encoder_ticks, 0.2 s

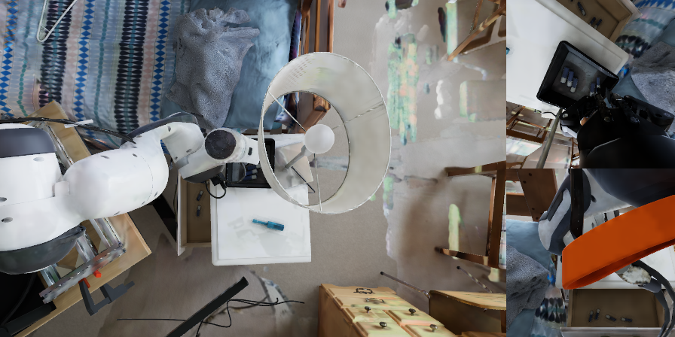R joints -40 41 19 -121 -21 166 -5, 565 -169 173, 15 7 -99, 2 100 7, 19. Camera 501 -345 1230, 6 9 -99, 84 -54 0
1590,2514,2259,675,1811,3935,1996,19

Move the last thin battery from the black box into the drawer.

1604,2567,2245,714,1794,3918,1991,18
